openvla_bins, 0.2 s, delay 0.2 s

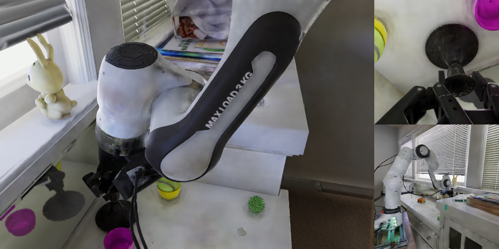R -156 140 648, -24 68 69, -69 38 -61, 41. Camera 546, 0 -85 -52

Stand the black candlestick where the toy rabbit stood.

130 118 122 128 128 127 3
